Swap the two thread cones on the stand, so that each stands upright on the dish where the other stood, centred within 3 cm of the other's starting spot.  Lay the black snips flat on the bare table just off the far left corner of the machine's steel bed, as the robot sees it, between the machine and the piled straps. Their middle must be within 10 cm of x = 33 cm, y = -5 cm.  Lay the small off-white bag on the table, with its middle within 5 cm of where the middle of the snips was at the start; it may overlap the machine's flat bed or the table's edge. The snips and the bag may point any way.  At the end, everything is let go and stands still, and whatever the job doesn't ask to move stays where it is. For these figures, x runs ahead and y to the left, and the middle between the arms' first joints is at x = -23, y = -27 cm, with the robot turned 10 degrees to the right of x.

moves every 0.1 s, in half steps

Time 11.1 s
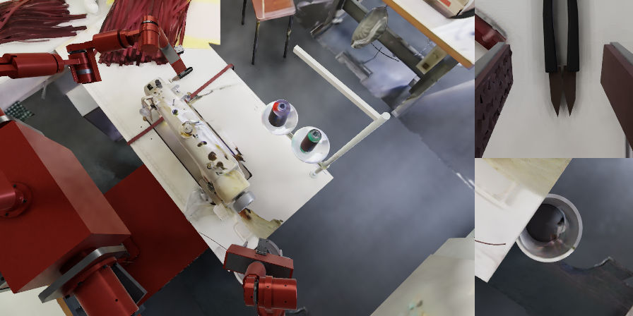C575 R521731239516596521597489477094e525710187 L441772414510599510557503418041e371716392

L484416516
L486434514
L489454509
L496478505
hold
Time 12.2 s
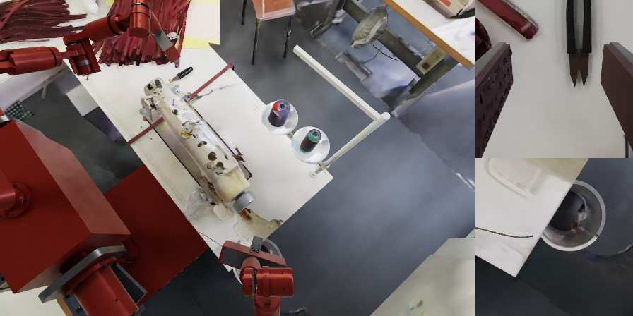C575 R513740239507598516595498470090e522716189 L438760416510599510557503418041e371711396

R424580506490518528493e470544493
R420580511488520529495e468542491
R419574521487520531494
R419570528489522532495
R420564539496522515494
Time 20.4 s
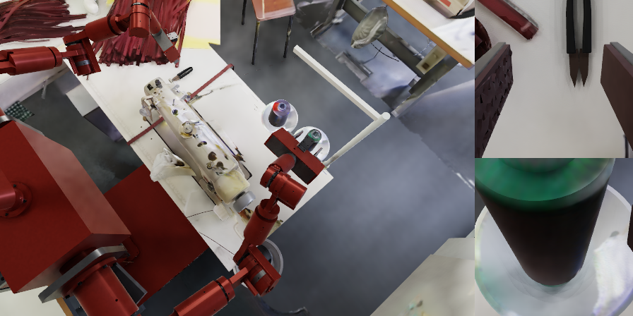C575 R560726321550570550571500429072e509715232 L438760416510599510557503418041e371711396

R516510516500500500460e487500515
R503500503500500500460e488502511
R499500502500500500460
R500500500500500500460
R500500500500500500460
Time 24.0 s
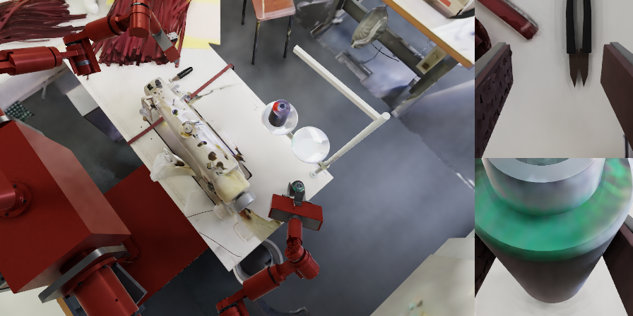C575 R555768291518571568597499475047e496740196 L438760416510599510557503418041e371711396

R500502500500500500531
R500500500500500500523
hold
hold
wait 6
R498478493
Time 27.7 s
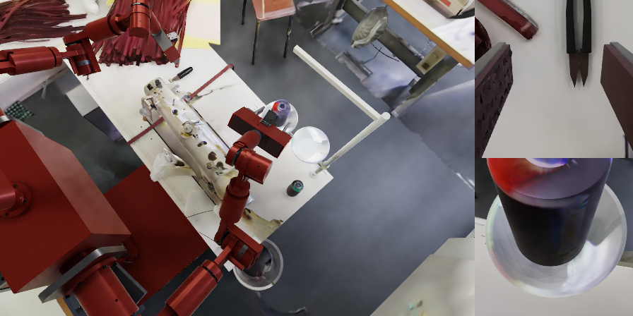C575 R532721339541570558582500443088e495714247 L438760416510599510557503418041e371711396

R527536536
R524526536e488492514
R523520535e487490515
R510510519500500500460
R502502504500500500460
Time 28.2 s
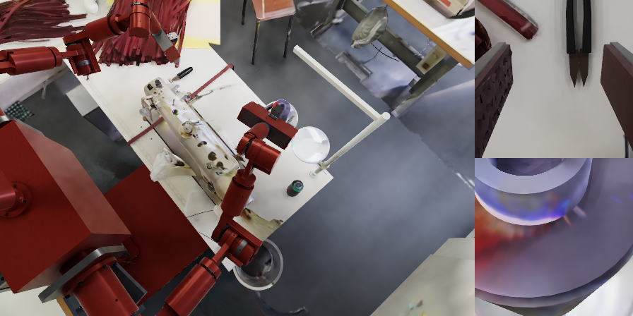C575 R538728346541570558582499443065e494713248 L438760416510599510557503418041e371711396

R500500500500500500460
R500500500500500500460
R500500500500500500460
R500500500500500500460
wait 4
R500476500500502500490
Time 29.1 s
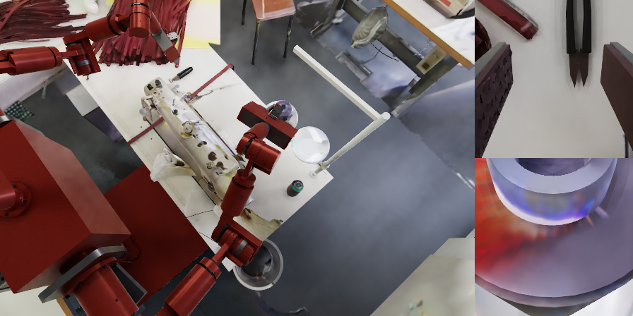C575 R538727346541571557582499443059e494712249 L438760416510599510557503418041e371711396

R501450498500506500490
R524436478500510500490
R547432456500512500490
R571460434500514500490
R584490422501514498490
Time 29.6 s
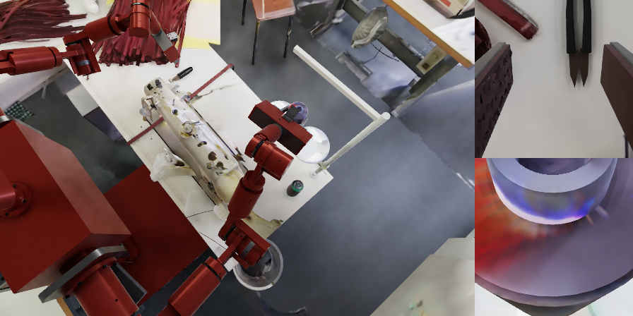C575 R549714336547570553576499435059e499706248 L438760416510599510557503418041e371711396

R586510420500514500490
R583516423500512500490
R550532453500506500490
R518550481e483536486
R504532495e481524497
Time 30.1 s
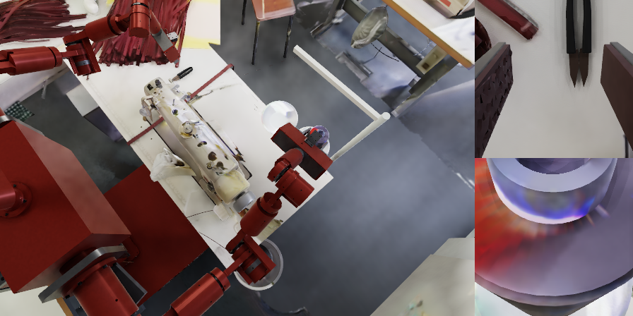C575 R563722322550571550571499430059e503713240 L438760416510599510557503418041e371711396

R500508500
hold
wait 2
R500508500
R500518500
R500520500
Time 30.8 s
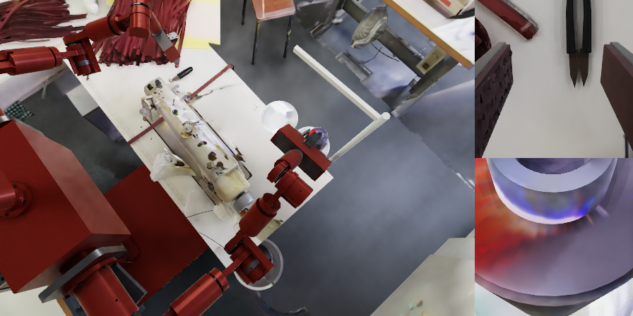C575 R563724322550571550571499430059e502715240 L438760416510599510557503418041e371711396

R501520498
R500512500500500500526
R500504500500500500526e489504507
R500500500500500500518e491502508
hold
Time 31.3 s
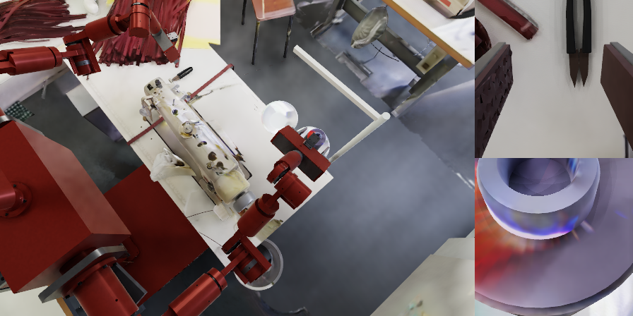C575 R564726322550570550571499430084e500717239 L438760416510599510557503418041e371711396

hold
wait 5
R484496484
R469490469
R456486444500498500500
R448484425500494500500
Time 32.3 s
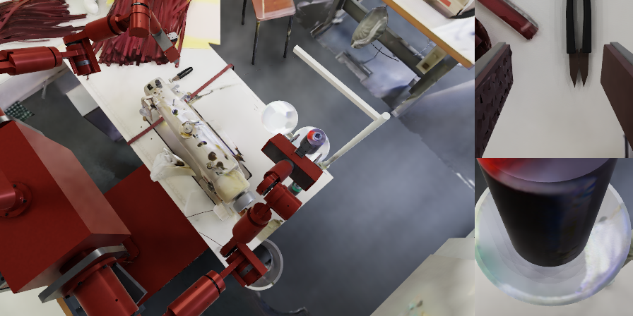C575 R555723314550570551572499431084e500721235 L438760416510599510557503418041e371711396

R465496411500478500500
R484504401500464500500
R494514401499462502500
R496522408499460502500
R497548419500468500493
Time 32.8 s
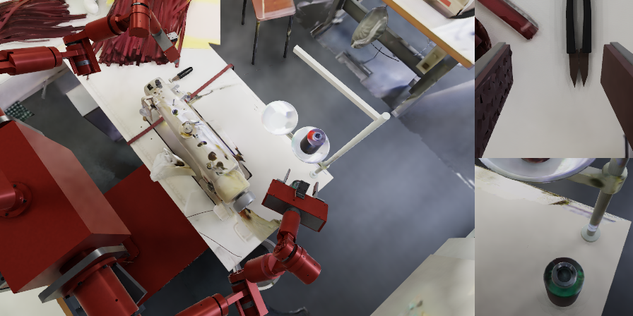C575 R551726289530571564591499459082e504729215 L438760416510599510557503418041e371711396

R497574429500476500493
R495592446499480502500
R497598463500486503500
R495580475500490503500
R496558483500492500500
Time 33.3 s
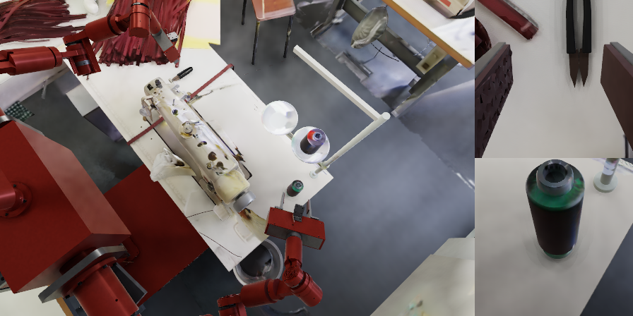C575 R550748278519571568597500474078e496739198 L438760416510599510557503418041e371711396

R499530492
R500508497
hold
hold
R505520507
R508542515
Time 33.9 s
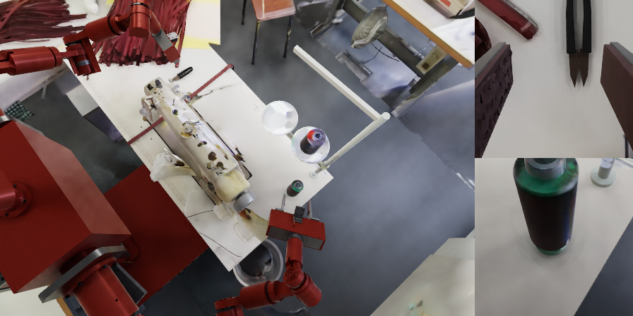C575 R551753278519570568597499474078e494741196 L438760416510599510557503418041e371711396

R509558523
R511566533
R512554539
R511536540
R509526542
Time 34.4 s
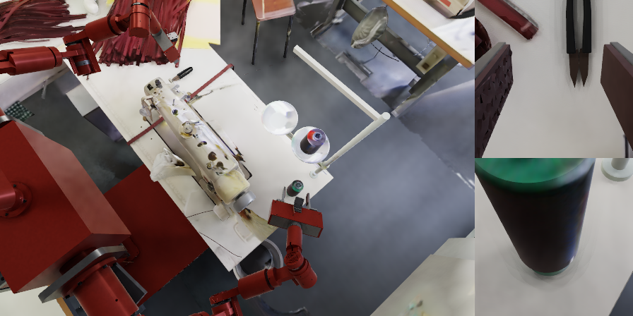C575 R554767287518571568597499474078e490742200 L438760416510599510557503418041e371711396

R511522540
R506512524500500500460
R500502506500500500460
R500500500500500500460
R500500500500500500460
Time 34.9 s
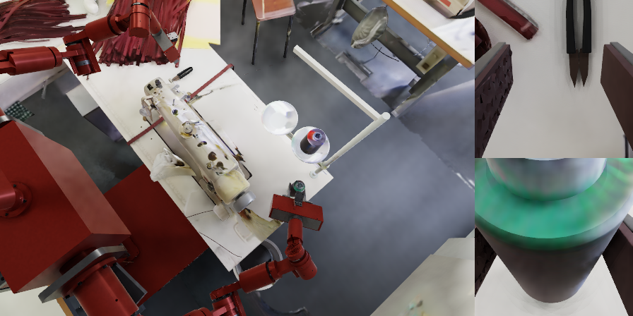C575 R555770291518571568597500474044e491742203 L438760416510599510557503418041e371711396

R500500500500500500460
R500500500500500500460
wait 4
R500478500
R500452500
R499420502
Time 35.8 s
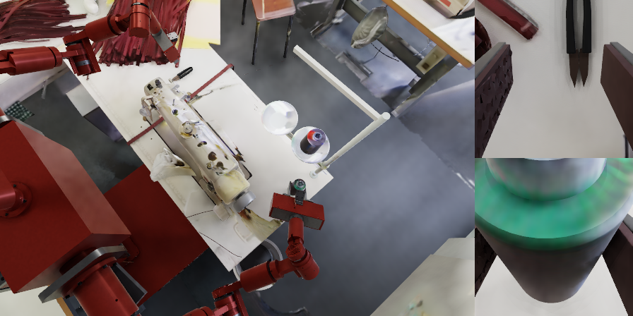C575 R555762292518571568597500475044e493740205 L438760416510599510557503418041e371711396

R499396502
R499386504500504500490
R496384507500510500490
R495382512501514498490
R493384515500516497490
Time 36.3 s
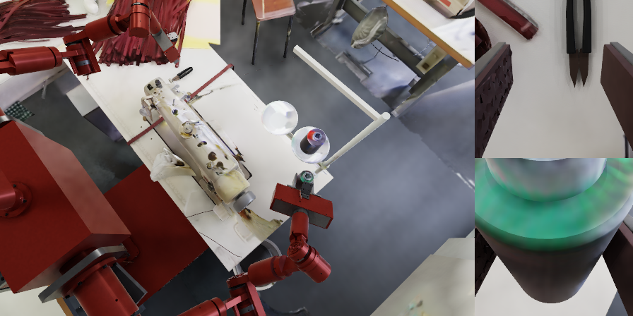C575 R554731293524571566594500466044e504730215 L438760416510599510557503418041e371711396

R479394534498518499490
R468404554501518498490e522442571
R455438578501514498490e498458571
R448470595500510500490
R442490603500508500490
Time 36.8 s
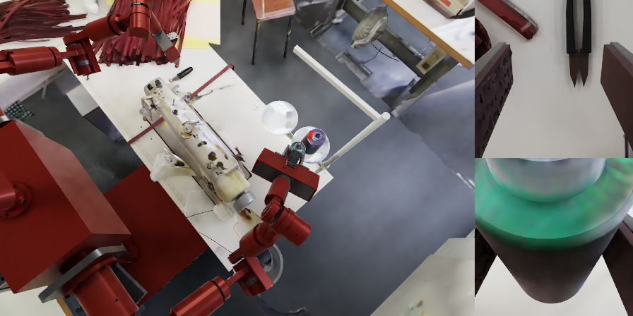C575 R543715312534571562588500453044e504718234 L438760416510599510557503418041e371711396

R444496604501508498490
R459500607500510500490
R474502611498510499490
R501510608500510497490
R523516603501510498490
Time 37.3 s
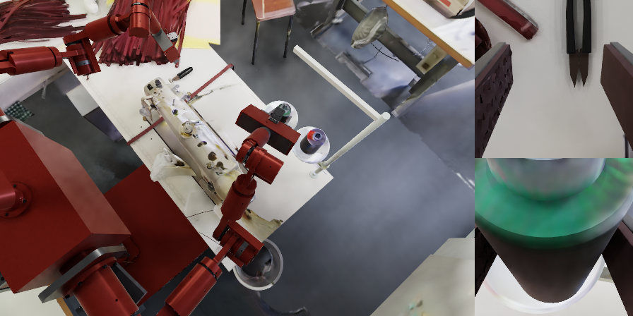C575 R538717341540571558583499444044e494710249 L438760416510599510557503418041e371711396

R518532562
R506542524
R502530507
R502508501
hold
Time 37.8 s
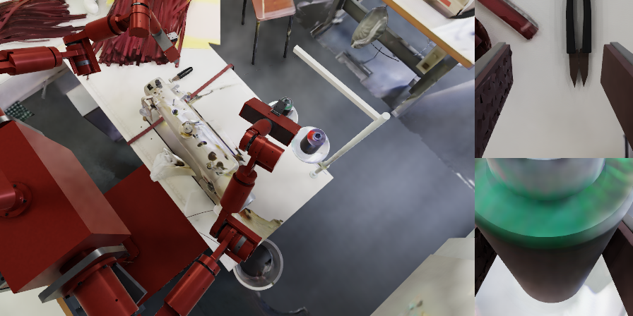C575 R539723347541571558582499443044e492710251 L438760416510599510557503418041e371711396

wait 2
R500508500
R500516500
R498520499
R500520500
R500512500
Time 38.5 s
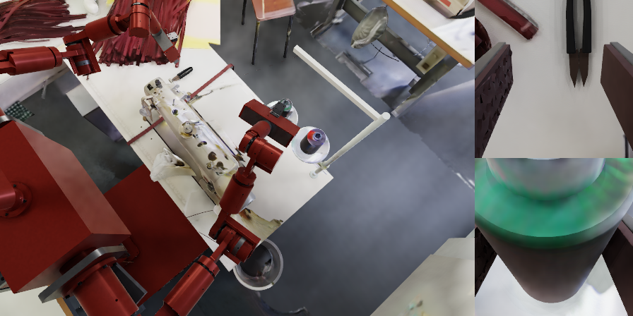C575 R539726348541570558582499443044e492712250 L438760416510599510557503418041e371711396

hold
hold
hold
R501502498500500500531
R501502498500500500531
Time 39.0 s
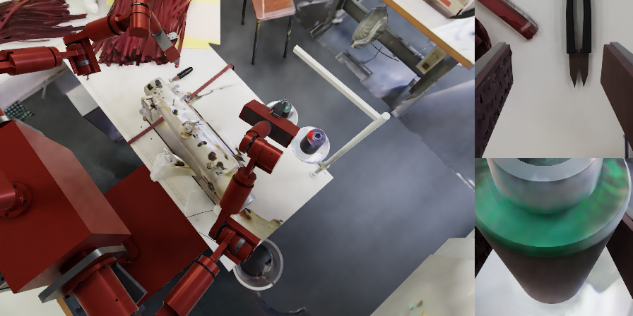C575 R539727347541570558582499443061e492712250 L438760416510599510557503418041e371711396

R500500500500500500523
hold
hold
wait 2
R489482485
R480466470
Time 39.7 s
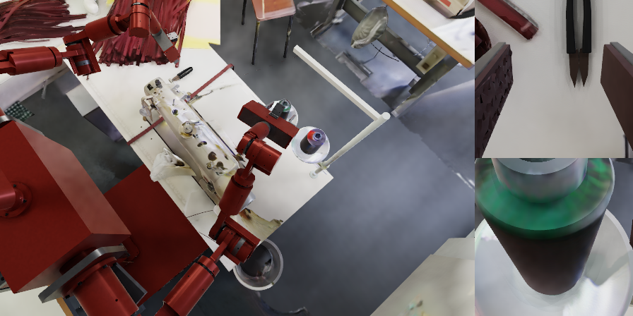C575 R538724345541570558582499443074e492712250 L438760416510599510557503418041e371711396

R469446453
R459430440
R466442450
R476456464
R487478481
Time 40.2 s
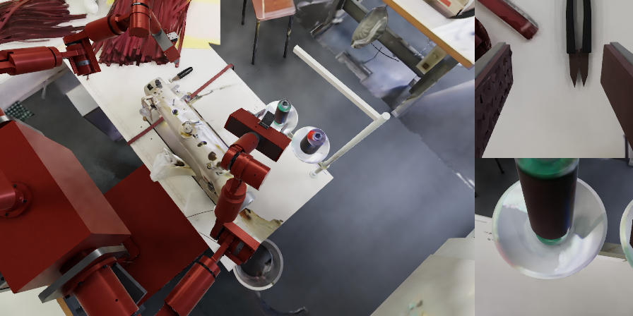C575 R530710333541570558582499443074e493711250 L438760416510599510557503418041e371711396

R498494496
hold
hold
hold
hold
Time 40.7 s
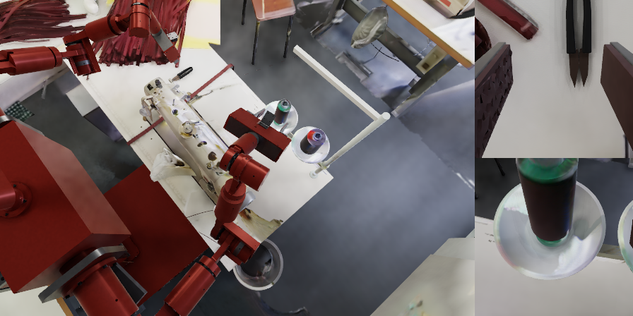C575 R530709333541570558582499443074e493711250 L438760416510599510557503418041e371711396

hold
hold
hold
hold
hold
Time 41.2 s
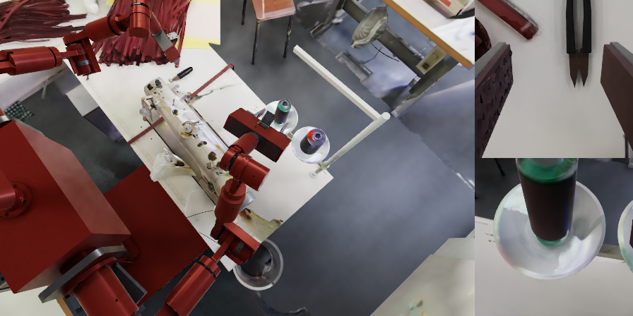C575 R530709333541570558582499443074e493711250 L438760416510599510557503418041e371711396

hold
hold
hold
hold
hold
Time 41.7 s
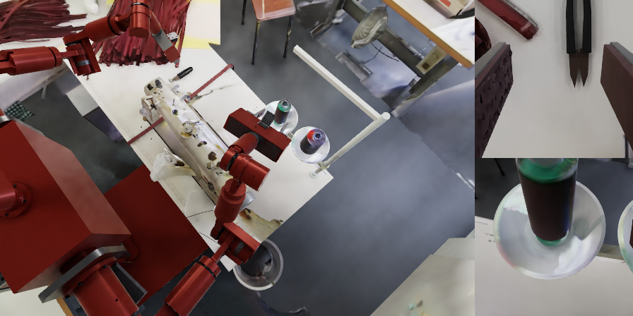C575 R530709333541570558582499443074e493711250 L438760416510599510557503418041e371711396

done
